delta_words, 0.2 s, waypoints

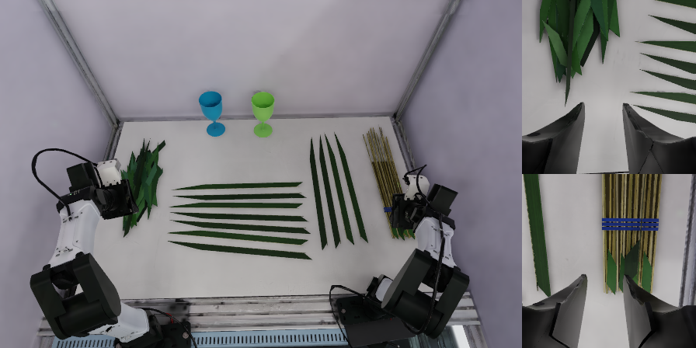R 421 902 429, -1 76 65, 100 -2 3, 35. L -398 849 430, 6 84 54, 98 -16 14, 36. Camera 985, -1 84 55, 100 1 0

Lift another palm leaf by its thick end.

R left 50 down 10 near 10 tipaway 1 cw 3 tipleft 1 open 1 L right 60 up 40 near 60 tipnear 7 ccw 15 tipleft 7
